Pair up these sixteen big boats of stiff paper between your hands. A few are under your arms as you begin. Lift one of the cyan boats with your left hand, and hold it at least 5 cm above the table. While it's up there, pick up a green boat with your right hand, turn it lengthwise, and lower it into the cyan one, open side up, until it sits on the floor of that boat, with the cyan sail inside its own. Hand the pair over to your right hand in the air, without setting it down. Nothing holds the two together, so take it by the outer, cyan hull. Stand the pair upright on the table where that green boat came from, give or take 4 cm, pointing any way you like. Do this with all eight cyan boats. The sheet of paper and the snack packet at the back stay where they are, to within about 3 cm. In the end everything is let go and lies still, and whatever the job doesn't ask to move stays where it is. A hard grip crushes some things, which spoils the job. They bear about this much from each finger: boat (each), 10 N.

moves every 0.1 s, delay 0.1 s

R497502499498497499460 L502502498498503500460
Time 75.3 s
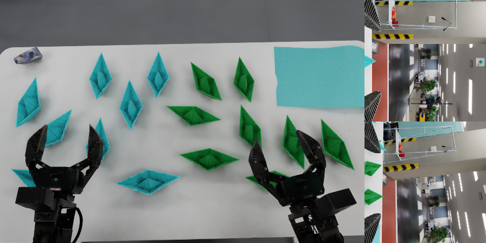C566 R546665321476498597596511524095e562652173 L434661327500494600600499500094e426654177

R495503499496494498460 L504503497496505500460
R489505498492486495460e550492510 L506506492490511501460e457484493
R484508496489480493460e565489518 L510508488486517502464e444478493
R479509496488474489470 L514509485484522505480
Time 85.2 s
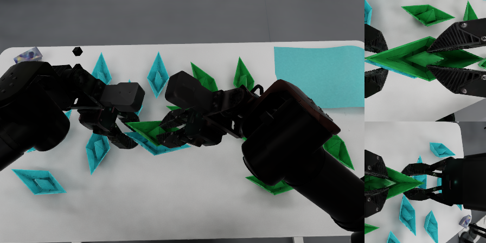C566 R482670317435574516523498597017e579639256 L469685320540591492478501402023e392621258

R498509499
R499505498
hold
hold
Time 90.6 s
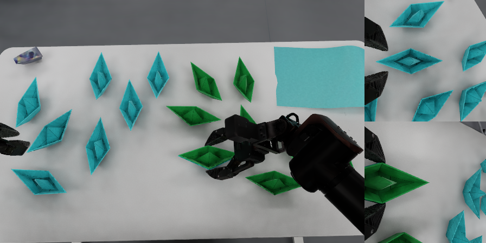C566 R510710314432573501501499600069e594640241 L397690322525591532578500437037e368607226

R501503498500500499509 L499511498
R500501498 L499504499
R501501499
R502502499
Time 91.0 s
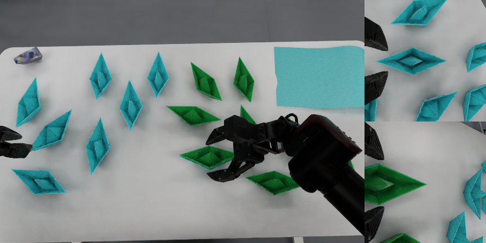C566 R510710314432573501500499600078e594641241 L397693321526591531578500437037e369609226

R501502499
R501502499
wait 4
R500492500 L501506501
R500484500 L502511502
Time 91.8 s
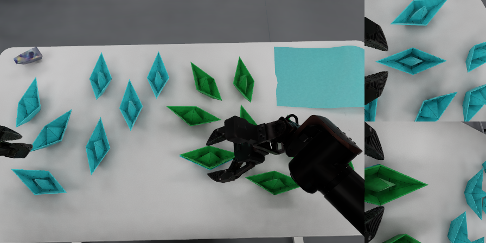C566 R511710314433574501501499600078e595640241 L396694322525592531578500437037e370610226

R498463504500501501495 L505522503500499500500
R498447509500502501495 L505529505
R494448529502505501495 L505528503500500500495
R492457544502509500495 L503523502500500500495
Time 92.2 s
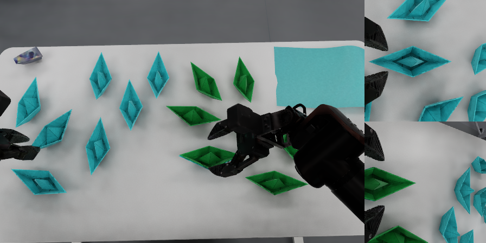C566 R511695318433574503506501600074e595638244 L398704323525592532578500438036e372615227

R488473557501513500495 L501514501500500500495
R487486566501515500495 L501508500500500500495
R489495553500512500495 L500502501501500500495
R492497538500508500495 L500501500501500499495
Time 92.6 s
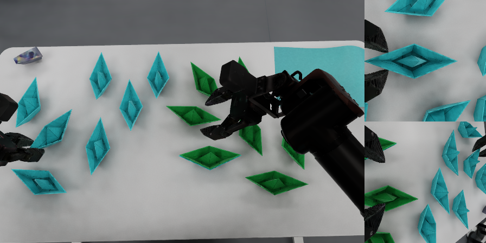C566 R507689340435574516524500597069e586637254 L398708323524592532578501438030e373618228

R496505520500504500495 L500500499500500500495
R498510507501502501495 L499500500500499500495
R499508501500501500495 L500499501500500500495
R499503499499500500495 L501499501500500500495
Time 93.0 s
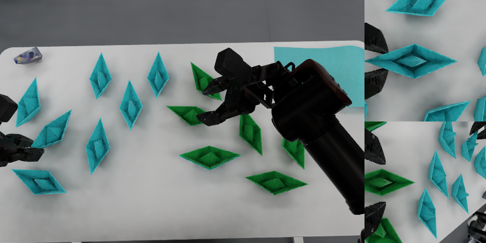C566 R507692345436574519529500596063e582636257 L398708323525591532579500438024e373618228

R498498501500499500495 L500500500500500500495
R498498501501499501495 L500500500500500500495
R498498501500500501495 L500494500500500500495
R499499500500500500495 L500489500500500500495
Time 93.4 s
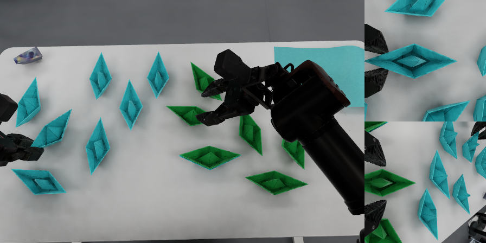C566 R506692345436574519528500596058e582637257 L399707323525592532579500438023e372617228

R499498500500500500495 L499474501500500500508
R499498500500500500495 L500462500
R500498501500500500495 L499455503
R499499501500500500495 L500457503
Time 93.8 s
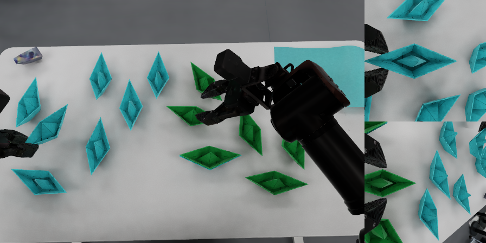C566 R506692345436574519528500596053e581637257 L399697322525592531579500438023e371613227

R499499500500500500495 L500468503
R500500499500500500495 L499479503
R501500500500500500495 L500491500
L500496501
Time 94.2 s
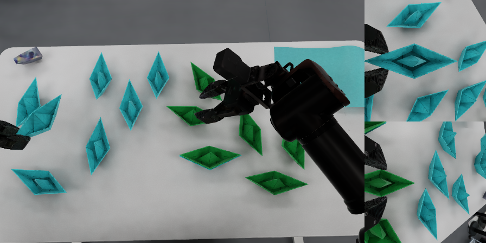C566 R506692345436574519528500596047e581637257 L399686323525591532579500438023e369609227

hold
hold
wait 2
R498506500500500500495 L500500500500500500506
R496511501500500500495
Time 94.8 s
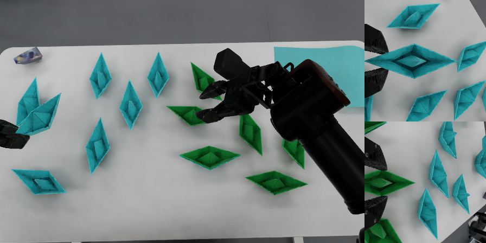C566 R506692346436574519528500596045e581637257 L399685323525591532579500438023e369609227

R493523500500500500491
R491532500500500500491
R493533498499500500491
R496527498499500500491
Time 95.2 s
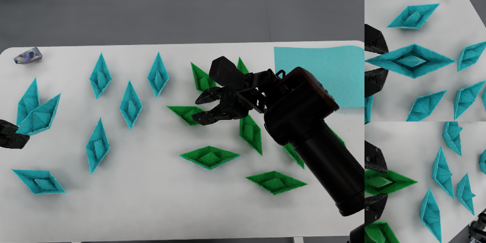C566 R504701346435574519528499596035e578639257 L399685323525591532579500438023e369609227

R499516499500501500491
R499510499500501499491
R499504500500500500491
R499501500500500500491
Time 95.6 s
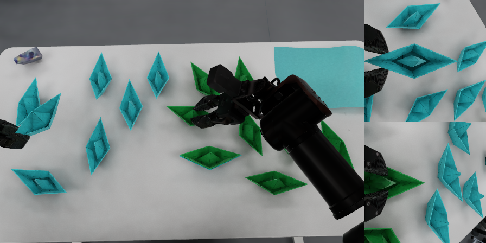C566 R503707346436574519529500596025e576640257 L399685323525591532579500438023e369609227

R499500500500500500491 L506500499500503500500
R499500500500500500493 L513500499500506500500
R499500500500500500495 L531499500500514500500
L546499501500520500500
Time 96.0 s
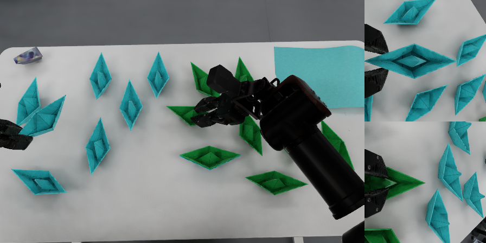C566 R503707346436574519529500596018e576640257 L402685323527592530574500433023e370609229

R499492500 L561499500500526500500
R499484500500500500506 L568499499501530500500
R500461501 L571500499501532500500
R500444502 L570500499500532501500
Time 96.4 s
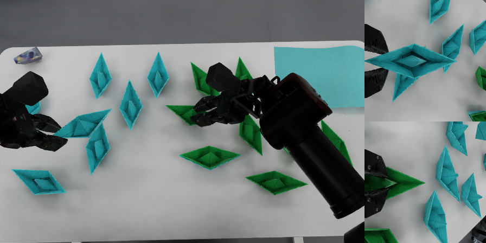C566 R503703345436574518529501596018e577639257 L427685322536592518543501410023e374614237

R495428496502499500500 L570500500500531500500
R491423486502498500500 L569499501500531500500
R481431467502496501500 L559500500500527501500
R475442452502496501500 L552500501501523501500
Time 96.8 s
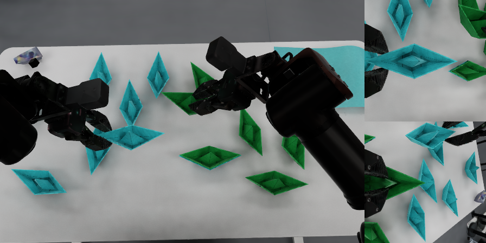C566 R501676340436575518528501596018e582635259 L455685320540592500499500400023e384619250

R472465444501495500500 L534500501500515500500
R473482446502495500500 L521500501500509500500
R479496459501497500500 L507500502500504501500
R484501473500497501500 L503500500
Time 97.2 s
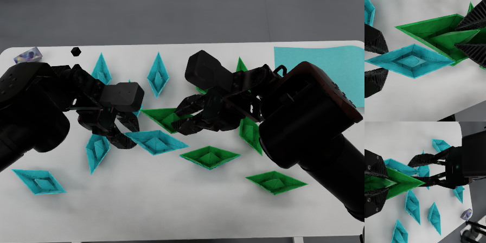C566 R490663321435574516523499597018e582635258 L468685320539592492479501402023e392621258

R487507489
R486512498
R486518501
R488521501
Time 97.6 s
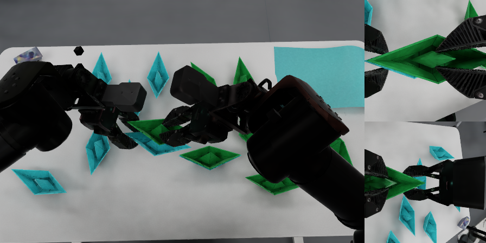C566 R484667317434574515521499598018e579638257 L469685320538592492479500402023e392621258

R492519499
R495515499
R498509499
R499504499
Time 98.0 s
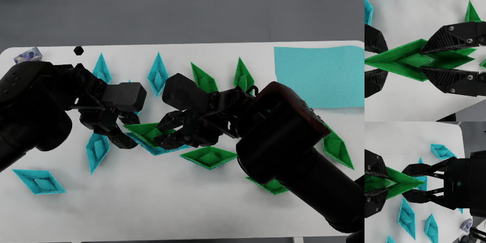C566 R481672317434574514521500598018e577640255 L468685320538592492479500402023e392621258

hold
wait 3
R500504500
R500507500500501500500
R500513499500502501500
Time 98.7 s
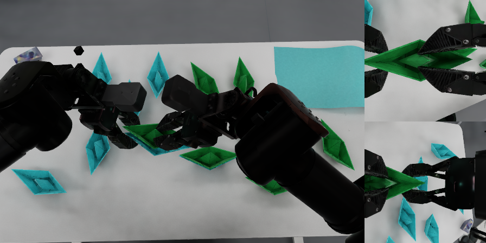C566 R481673317434574515521499598018e577641255 L468685320538592492479500402023e392621258

R500518499500502502500
R501517499
R501515499
R501508501
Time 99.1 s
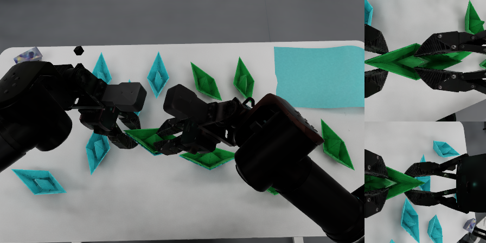C566 R481679317433573516523499597018e577644251 L468685320538592492479500402023e392621258

R501506500
R501503500
R501503499
R501502500500501500540
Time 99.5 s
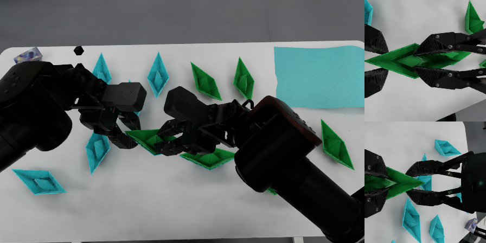C566 R481681317433573516523500597018e577645250 L468685320538592492479500402023e392621258

R501501500500501500540
R501500499499500500540
R500499500500500500534
R500500501500500500522
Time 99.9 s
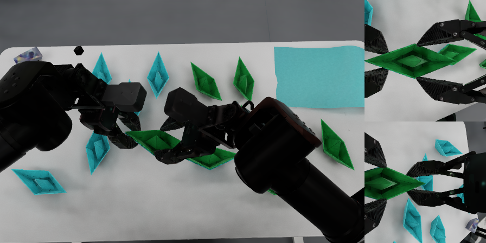C566 R481682317433573516523500597059e577645250 L468685320538592492479500402023e392621258

R499502501500500501513
R496508501500500502505
R494515501
R494518500
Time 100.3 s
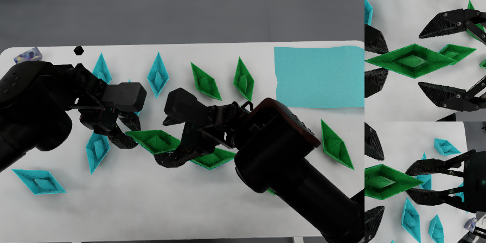C566 R480683318432571517524500597077e577645249 L468685320538592492479500402023e392621258

R493518499499500501500
R495512498499500501495
R499506497499500500495
R500501499500500500491
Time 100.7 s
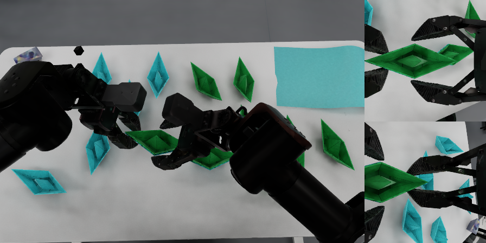C566 R478688318431571516524501597075e575647248 L468685320538592492479500402023e392621258

R500501499500500500491
R500501499500500500492
R500501499500500500495
hold
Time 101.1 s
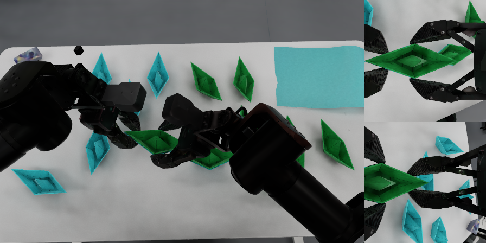C566 R478688318431571516524501597068e575647247 L468685320538592492479501402022e392621258

hold
L493499501500500499516
R500500500500500500507 L486499502500500499516
R504500506500499500500 L468499503500499500512
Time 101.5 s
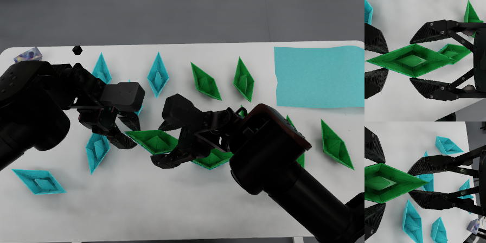C566 R478688318431571516524501597067e576646248 L466685320539592492478501402033e390620257

R508500511500497499500 L456499502500500500505
R521500527500494498500 L446500497500501501500
R529499539500492498500 L445501490500502501500
R541502553501492497500 L439502484500503500500
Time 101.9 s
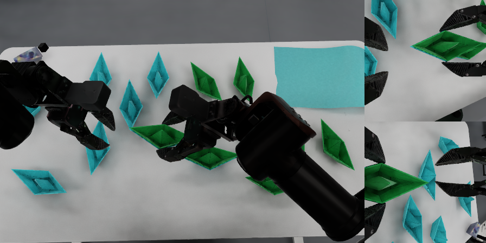C566 R485688326431571510515501599067e577642253 L447684319538592491475501403037e382616249

R542504555500490497500 L433503482499504500500
R538517548500492496500 L428504481499503500500
R528527539500495497500 L429503481500503500500
R515539519499497498500 L429503481499503501500
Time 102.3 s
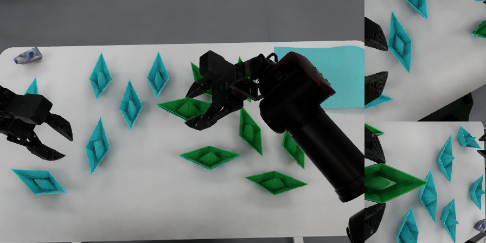C566 R498693342432573502503500600067e576634263 L423685313539591488468501405037e374611240

R508543509 L430503481499503500500
R502535502 L439503484500502500500
R501525501 L447503486500501501500
R500512502 L467510491499501500500
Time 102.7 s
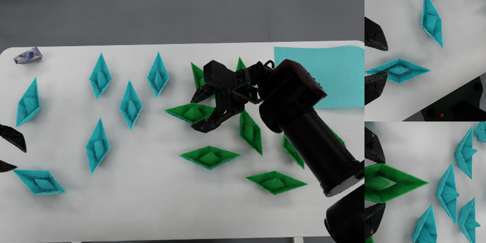C566 R501709346433574501501500600067e567633267 L395685306538591486462501407037e371608235

R500505501 L480518495
R500500502500500500514 L493520498
R499500501500500500511 L496519498
R499500501500500500509 L499511499
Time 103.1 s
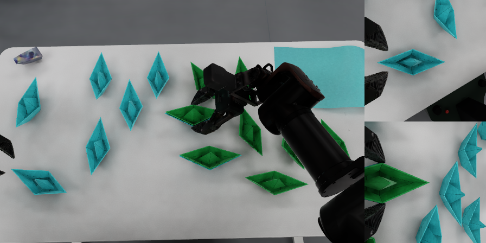C566 R501711346433574500501501600075e565633267 L390692305538591485462501407037e373610236

L499505498
hold
R500498501
hold
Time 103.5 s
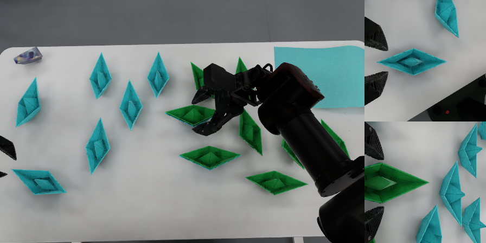C566 R501711346433574500501501600078e565632267 L390693305538591485463500407037e373611237

hold
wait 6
R500492500 L502505499
R500485500 L503510499
R501467498501500501495 L507521496
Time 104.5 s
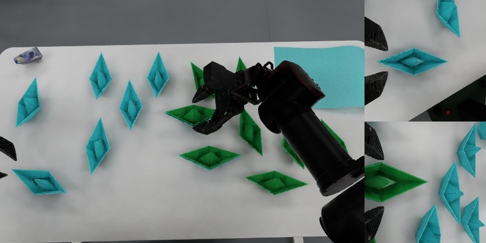C566 R501708346434575501502501600078e567632267 L390695305538591485463500407037e373612237

R504454495500500501495 L509530495
R517454486501500501495 L507529494499500500495
R527462477501501500495 L504524497500500500495
R544482463500502500495 L502514499500500500495
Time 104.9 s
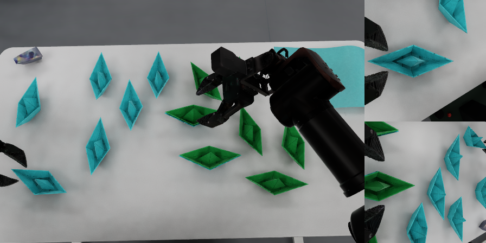C566 R506692342433574502503500600074e580632262 L393705304538591486463501407036e375616237

R551493456500502501495 L501508498499500500495
R559503452500503500495 L501503500500500500495
R559503452500503499495 L501501500500500500495
R559503451500503499495 L501501500500500500495
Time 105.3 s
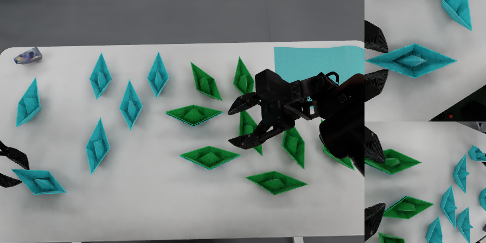C566 R529688322433574505506500600068e604630241 L393708303538592486463501407029e376617238

R559503452500503500495 L501501500500500500495
R557504454499502499495 L501500500500500500495
R555505456499502499495 L501500500500500500495
R541505466499502499495 L500500500500500500495
